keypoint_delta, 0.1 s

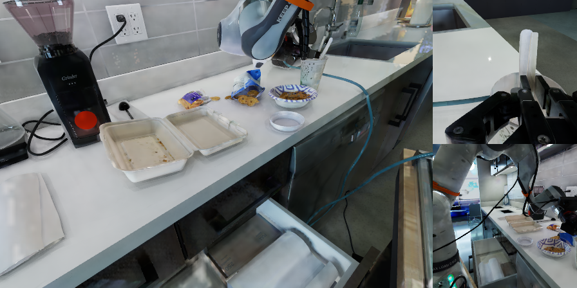R 323 175 767, 93 27 25, 26 -2 -96, 10. Camera 301, -4 56 83, 100 8 0

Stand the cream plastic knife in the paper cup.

R499496500503495493498496512
